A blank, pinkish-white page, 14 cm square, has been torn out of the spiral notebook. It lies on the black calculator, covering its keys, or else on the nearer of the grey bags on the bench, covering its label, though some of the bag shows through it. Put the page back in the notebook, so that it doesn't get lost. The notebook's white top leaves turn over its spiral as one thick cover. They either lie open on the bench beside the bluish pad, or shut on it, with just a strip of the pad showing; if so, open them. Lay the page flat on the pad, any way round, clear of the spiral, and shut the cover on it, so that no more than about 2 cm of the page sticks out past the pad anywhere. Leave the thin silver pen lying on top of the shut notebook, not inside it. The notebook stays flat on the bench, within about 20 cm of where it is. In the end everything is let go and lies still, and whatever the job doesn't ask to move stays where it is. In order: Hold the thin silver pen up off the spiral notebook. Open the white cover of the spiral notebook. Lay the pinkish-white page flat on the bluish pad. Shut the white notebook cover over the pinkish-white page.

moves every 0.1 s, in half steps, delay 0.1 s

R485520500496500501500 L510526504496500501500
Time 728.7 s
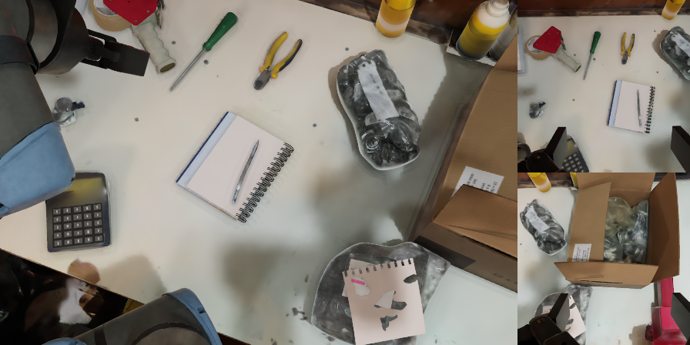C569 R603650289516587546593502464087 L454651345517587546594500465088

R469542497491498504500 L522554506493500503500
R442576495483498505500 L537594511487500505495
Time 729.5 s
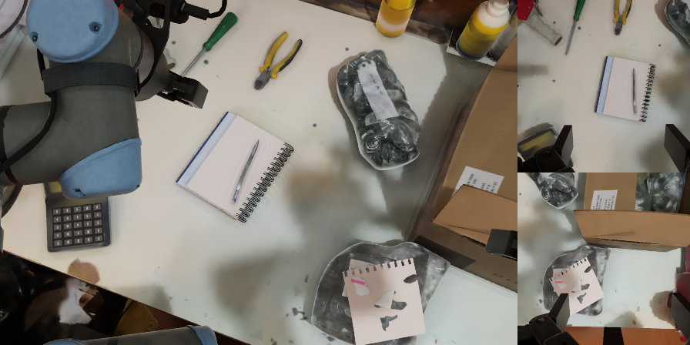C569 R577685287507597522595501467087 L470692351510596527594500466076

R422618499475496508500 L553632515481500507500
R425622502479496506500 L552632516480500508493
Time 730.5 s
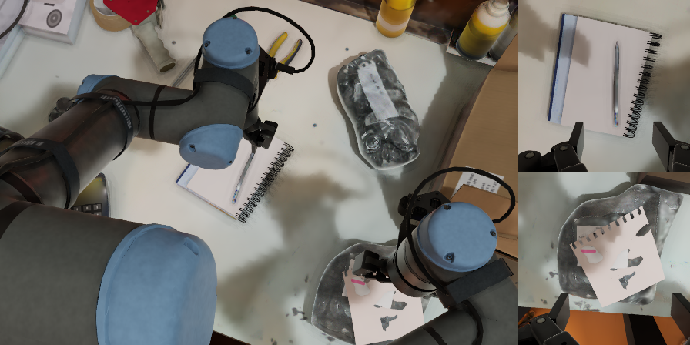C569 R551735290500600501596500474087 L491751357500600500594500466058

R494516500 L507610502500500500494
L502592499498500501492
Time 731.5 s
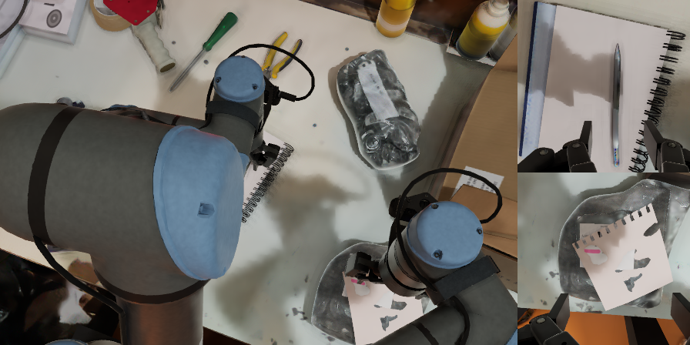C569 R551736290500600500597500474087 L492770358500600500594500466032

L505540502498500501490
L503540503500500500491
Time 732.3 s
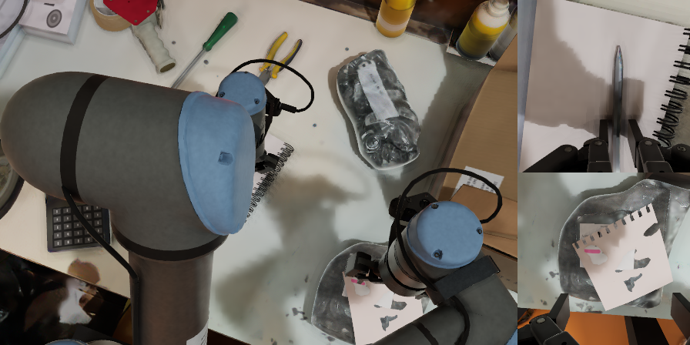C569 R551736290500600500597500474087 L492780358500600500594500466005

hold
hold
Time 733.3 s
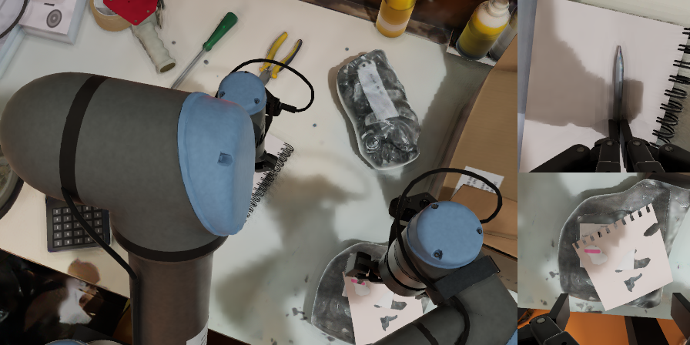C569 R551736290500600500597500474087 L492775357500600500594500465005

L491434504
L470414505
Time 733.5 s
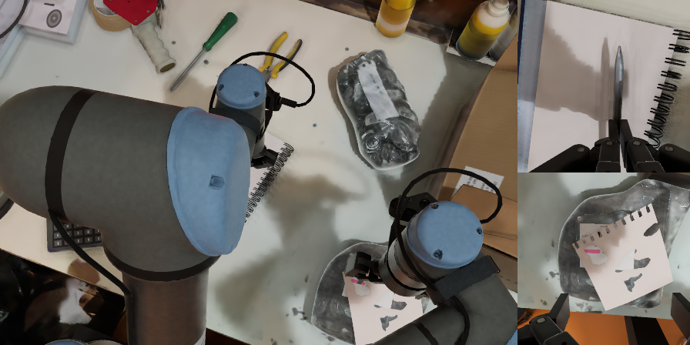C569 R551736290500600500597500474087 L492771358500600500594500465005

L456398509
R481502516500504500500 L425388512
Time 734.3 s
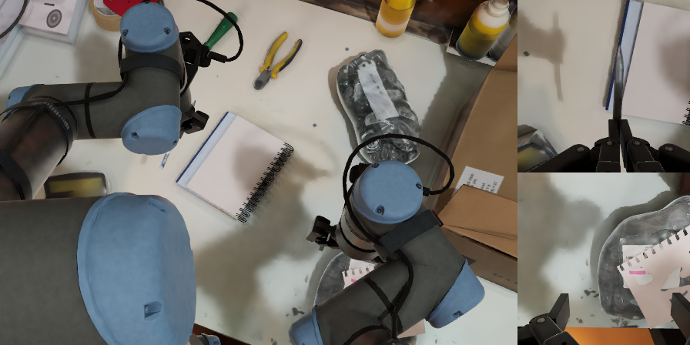C569 R530740309500600500593500464087 L453740363500600499593500462005

R415522590500512500500 L362450520
R418528593500512500500 L362450520502506499496
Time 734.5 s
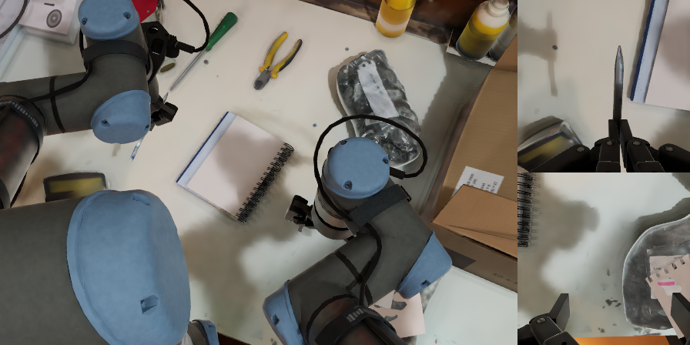C569 R522742317500600500592500460087 L440735365500600499592500461005

R421530594500510500500 L362450520
R424534597500510500500 L362450520500506500496
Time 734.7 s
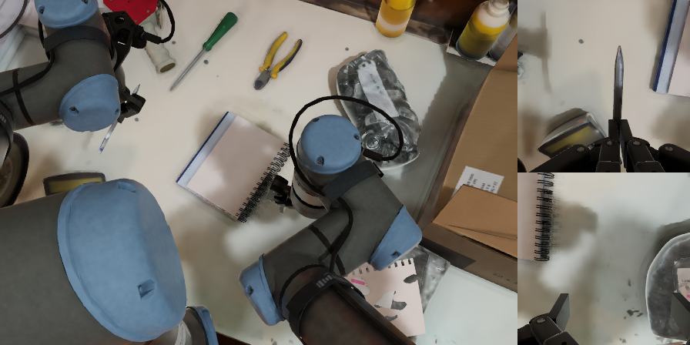C569 R515745326500600500590500457087 L427731367500600500591499460005

R427534598500510500500 L359450519
R429538597500510500500 L363450518501506502496
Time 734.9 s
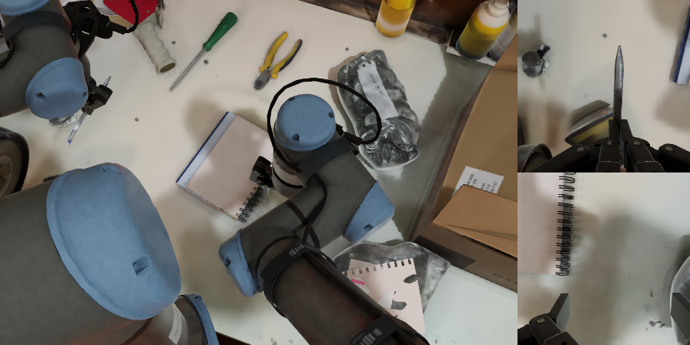C569 R510747333500600500589500455087 L418727368500600499591499458005

R431538596500510500500 L365454517
R431538596500510500500 L390462516500504500496
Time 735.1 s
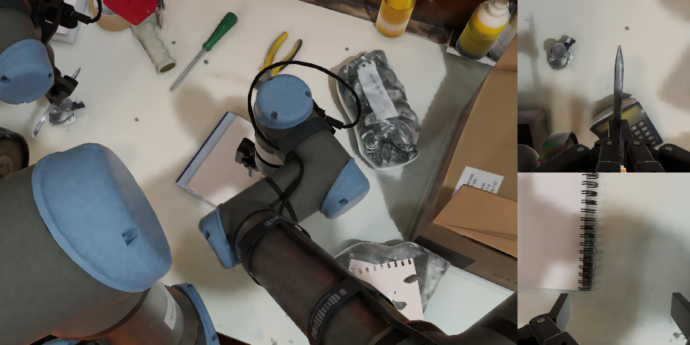C569 R502751344500600500587500451087 L403722370500600500590500457005

R431538596499510498500 L410470512
R441532579499508498500 L455484507
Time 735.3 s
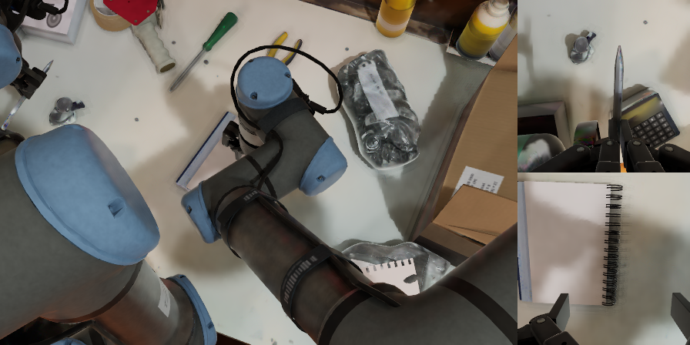C569 R497754351500600500586500449087 L396720371500600500590500456005

R452528564500506500500 L482492503
R476514533
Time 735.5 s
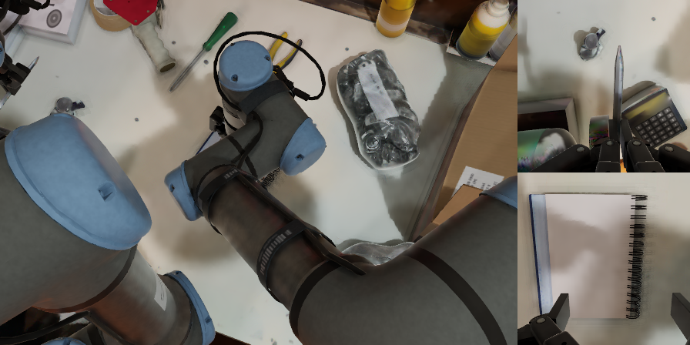C569 R493756358500600500585500447087 L394719371500600500590500456005

R490508513
hold
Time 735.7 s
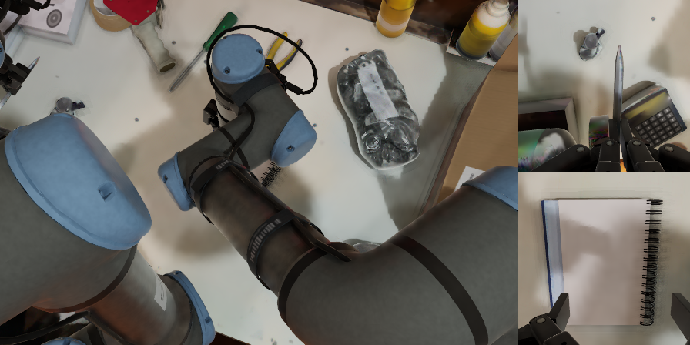C569 R491757359500600500585500447087 L394719371500600499590500456005

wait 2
R490520506499500496495
R479540513498500494495
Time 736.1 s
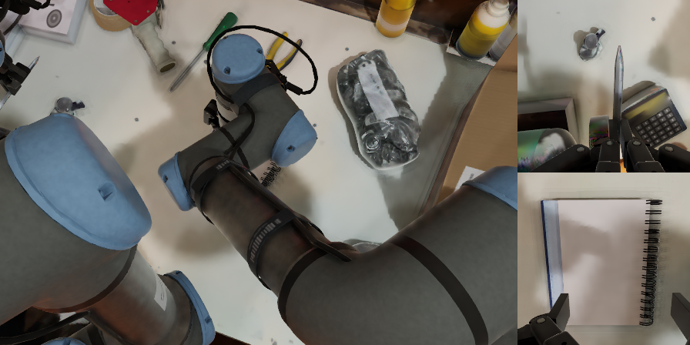C569 R491757360500600500585500447087 L394719371500600499590500456005

R461574526494500491487
R454590531494500491492
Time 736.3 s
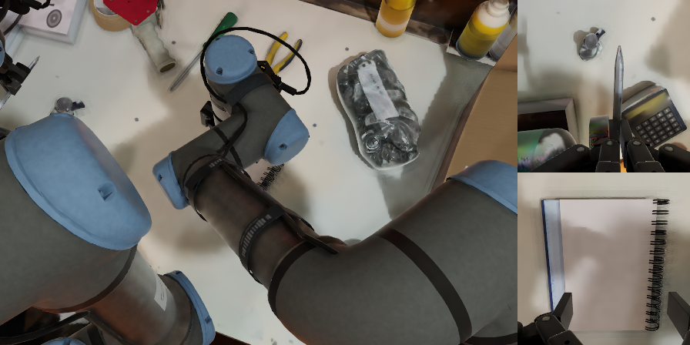C569 R488763362502600499585497447082 L394719371500600499590500456005

R455590528494500491488
R467574520495500493500
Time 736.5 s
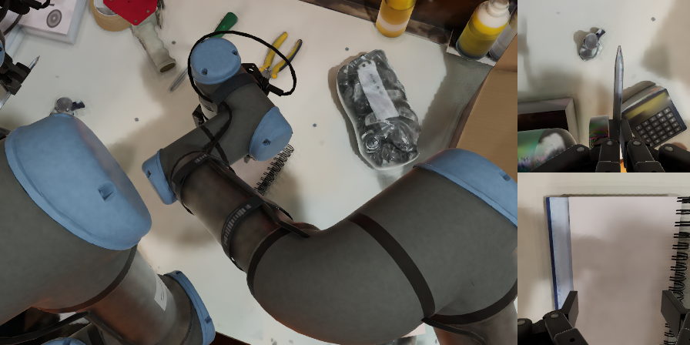C569 R484772365505600497584494447074 L394719371500600500590500456005

R482558509
R493552505
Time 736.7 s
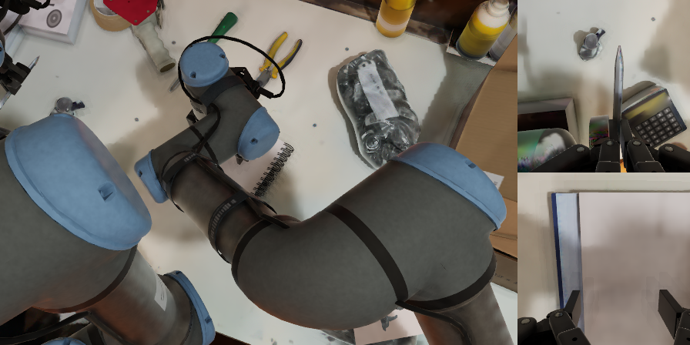C569 R482779366507600495584492447070 L394719371500600500590500456005

R498530501
R500514500
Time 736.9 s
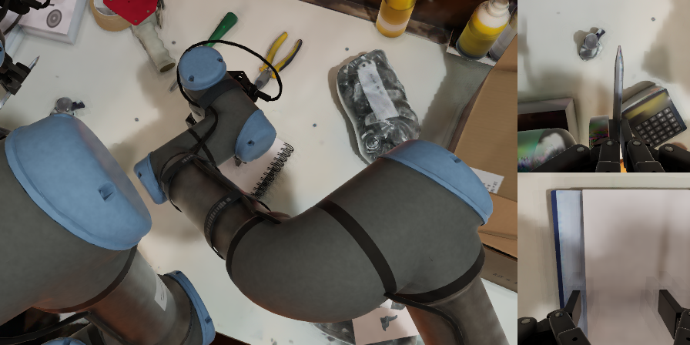C569 R482781366507600495584492447070 L394719371500600500590500456005

hold
hold
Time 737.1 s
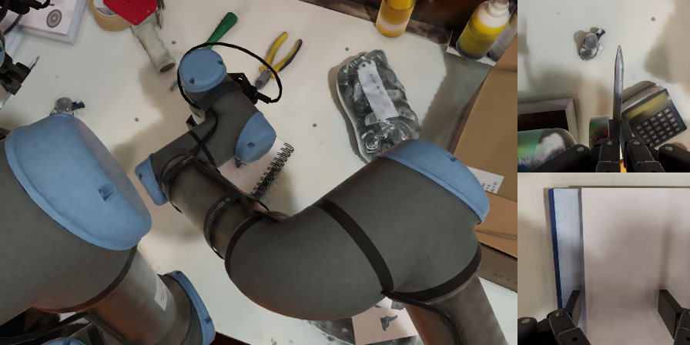C569 R482782366507600495584492447070 L394719371500600500590500456005

R500504500
R500508500
R500508500
R501508497
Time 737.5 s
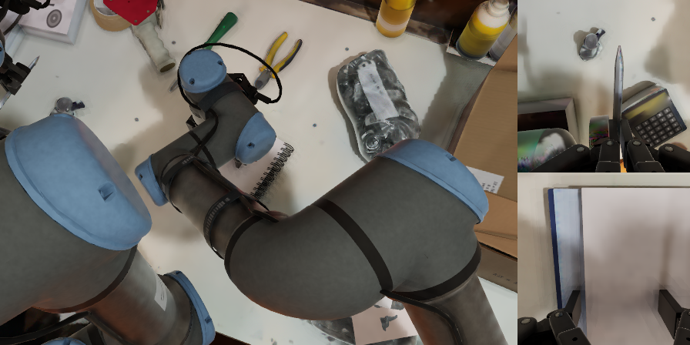C569 R482782366507600495584492447070 L394719371500600500590500456005

R509504494
R513504490
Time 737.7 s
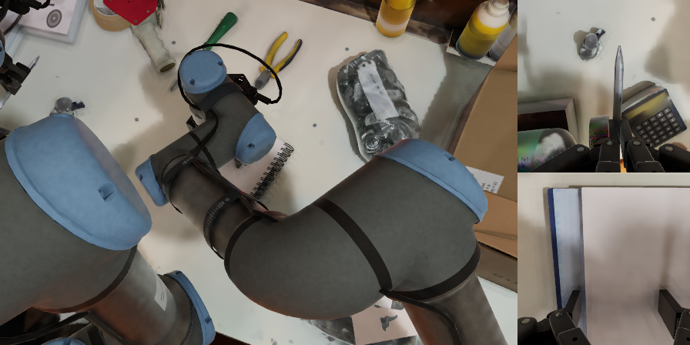C569 R482783366507600495584492447070 L394719371500600500590500456005

R515498490
R514496492
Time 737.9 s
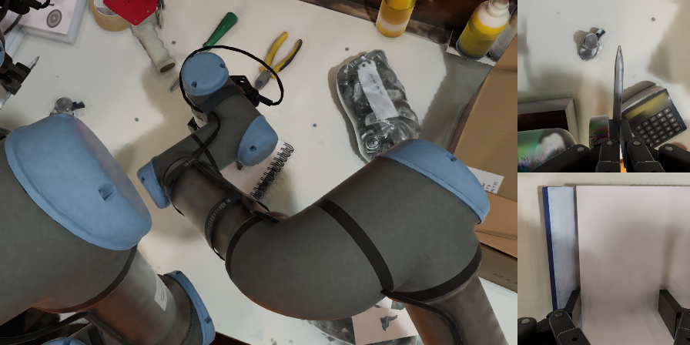C569 R483783365507600495584492447070 L394719371500600500590500456005

R512490493
R509486496
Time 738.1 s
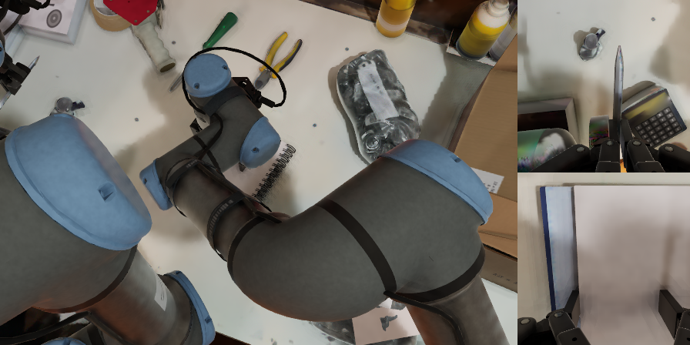C569 R484782364507600495584492447070 L394719371500600500590500456005

R501490502499500498500
R492498507498500494500
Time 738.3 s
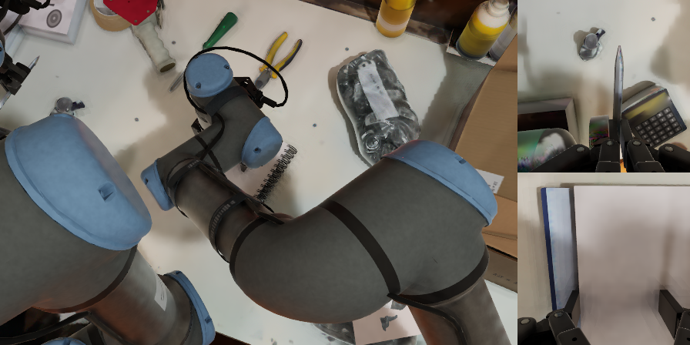C569 R484781364508600495584491447070 L394719371500600500590500456005

R492504507498500494500
R496508500498500494500
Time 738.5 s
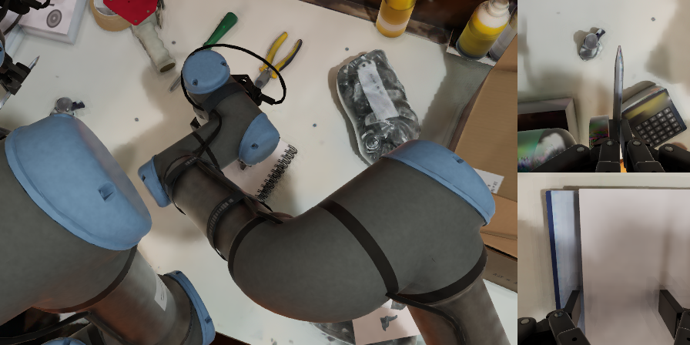C569 R483781365509599494584489447070 L394719371500600500590500456005

R507506495
R510502492
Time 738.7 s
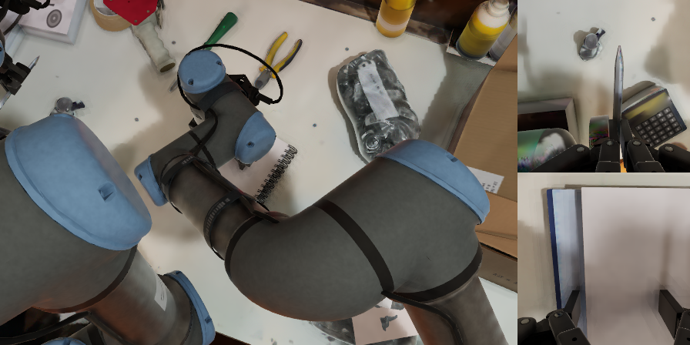C569 R484782364510599494584488447070 L394719371500600500590500456005

R512498491499500498500
R512490493497500497500
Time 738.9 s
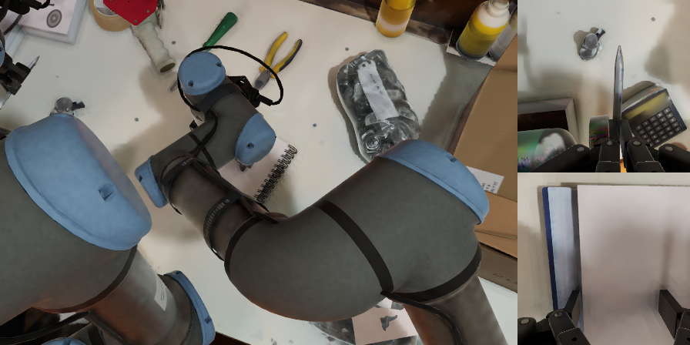C569 R485782363511599493584487447070 L394719371500600500590500456005

R511484496496500495500
R509480496
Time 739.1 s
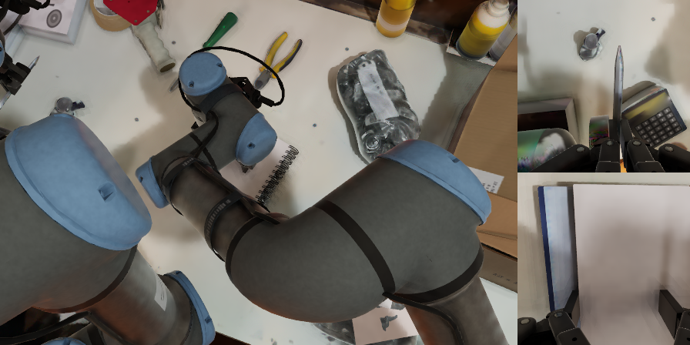C569 R486781363512599492584485447070 L394719371500600500590500456005

R507478497499500496500
R507478497498500494500
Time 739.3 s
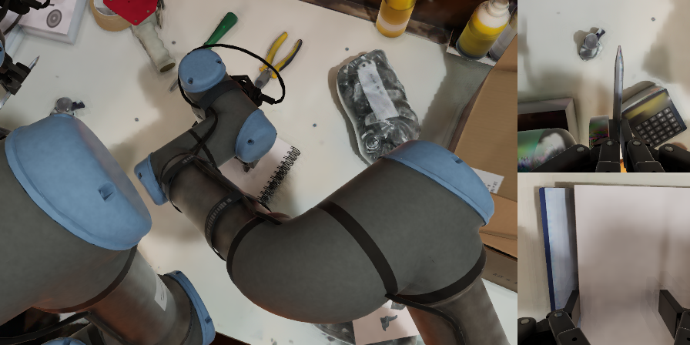C569 R487779362514599491584484448070 L394719371500600500590500456005

R497490503497500493500
R485500510497500493500
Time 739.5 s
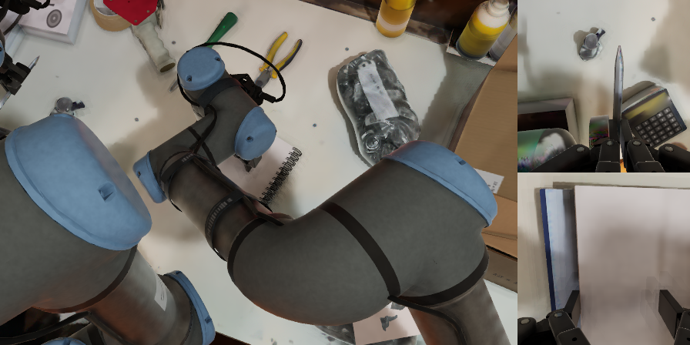C569 R486778363516598490583481448070 L394719371500600500590500456005

R486514508496500495500
R498518501
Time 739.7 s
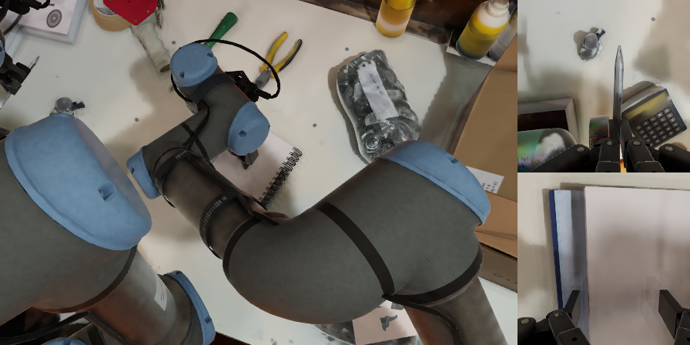C569 R485779364517598489583479448070 L394719371500600500590500456005

R509514494
R514508492
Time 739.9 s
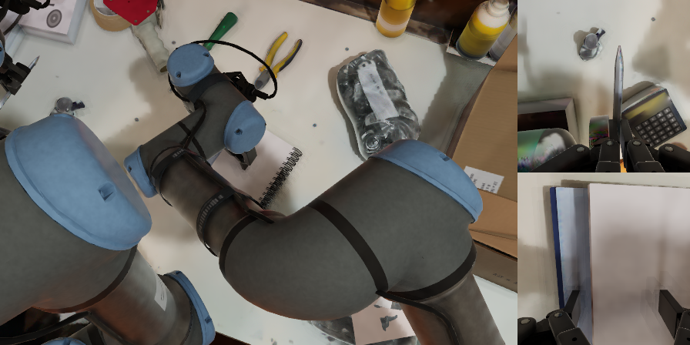C569 R485780363518598489583479448070 L394719371500600500590500456005

R515500490499500498500
R512490493499500496500
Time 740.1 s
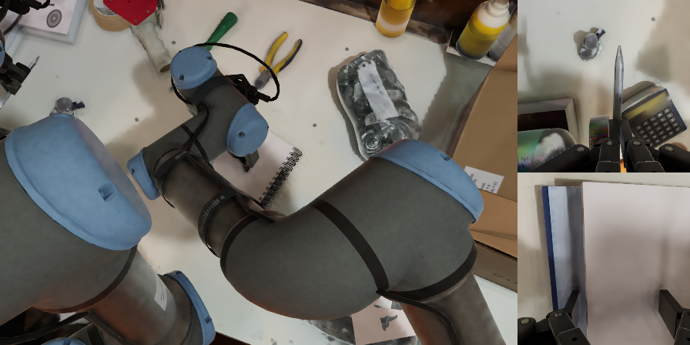C569 R487781362518598488583479448070 L394719371500600500590500456005

R512480493496500491500
R510474494494500490500
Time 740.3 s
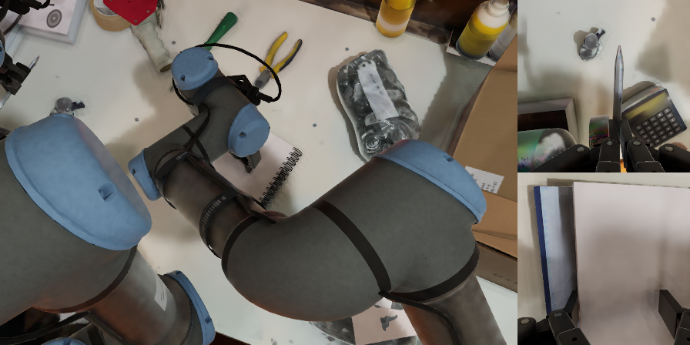C569 R489780361521597486582475448070 L394719371500600500590500456005

R507466497493500488500
R506466498490500487500
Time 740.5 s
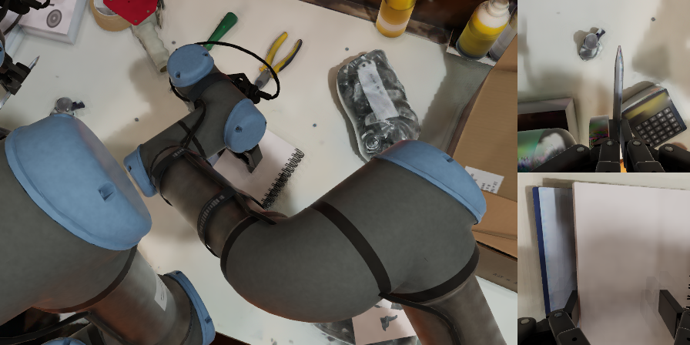C569 R489778361524596485581472449070 L394719371500600500590500456005

R493482505493500488500
R484504508494500490500
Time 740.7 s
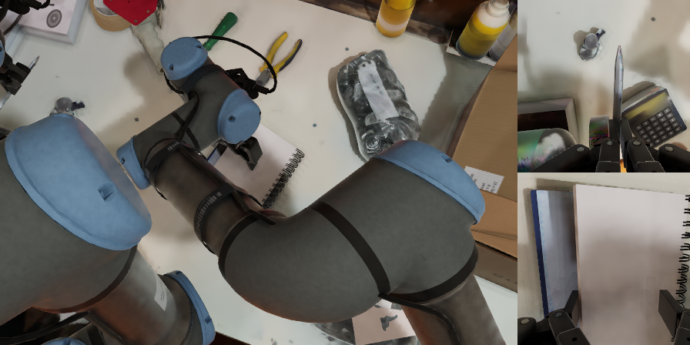C569 R489775361528594482580467450070 L394719371500600500590500456005

R490520506498500494500
R502524499
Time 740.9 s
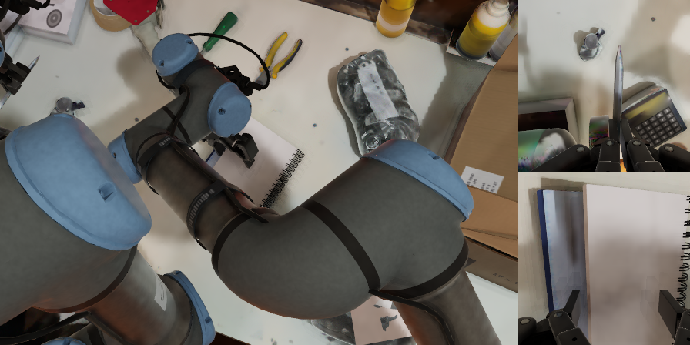C569 R488776362530593481579464450070 L394719371500600500590500456005

R512518491
R517512489
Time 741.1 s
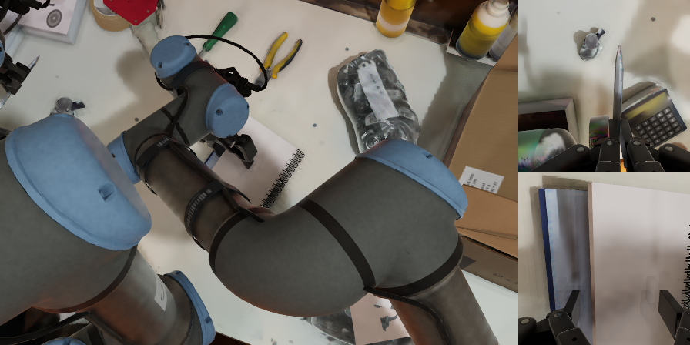C569 R488778362530593481579464450070 L394719371500600500590500456005

R519498488
R517488493
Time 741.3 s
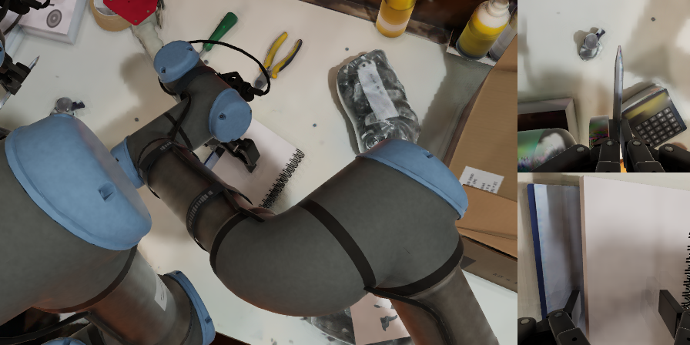C569 R490779360530593481579464450070 L394719371500600500590500456005

R514482492
R516480492
